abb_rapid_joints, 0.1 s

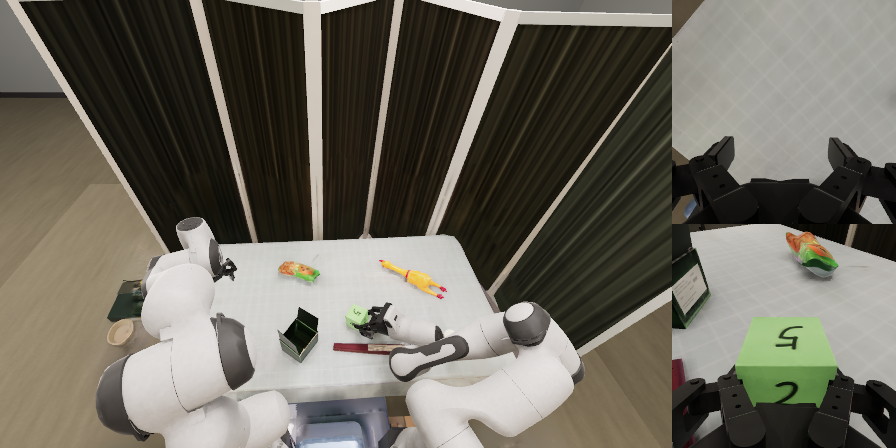R joints -63 60 41 -155 -54 209 -93, 426 -84 48, 43 74 -52, 86 -50 0, 58. L joints 23 -9 0 -136 0 127 -71, 436 438 241, 0 0 -100, 77 -64 0, 85. Camera -107 33 1150, 70 0 -72, 2 -100 3
T_ROB_R: MoveAbsJ [-63.4,59.9,41.3,-154.7,-53.6,209.2,-93.3], vmax, fine, tool0;
T_ROB_R: g_MoveTo 58.2;
T_ROB_L: MoveAbsJ [23.4,-8.7,-0.4,-136.1,-0.3,127.2,-71.5], vmax, fine, tool0;
T_ROB_L: g_MoveTo 84.7;

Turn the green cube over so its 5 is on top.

T_ROB_R: MoveAbsJ [-63.1,59.5,41.1,-154.5,-53.5,209.1,-93.4], vmax, fine, tool0;
T_ROB_R: g_MoveTo 18.0;
T_ROB_L: g_MoveTo 84.5;
